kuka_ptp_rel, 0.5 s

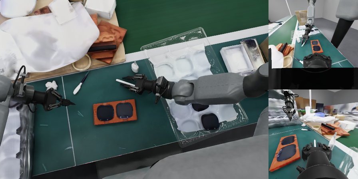R joints -1 46 -90 90 63 19 6, 467 7 8, 47 75 -46, 85 -52 1, 31. L joints 27 -32 16 -77 -23 -15 84, 382 230 105, -22 -76 -62, -96 28 0, 0. Camera 123 30 1056, 27 -6 -96, -22 -98 0

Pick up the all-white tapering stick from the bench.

R: PTP_REL {A1 -0.07, A2 0.13, A3 0.04, A4 -0.21, A5 0.06, A6 0.03, A7 0.00}
R: GRIP(27.1)
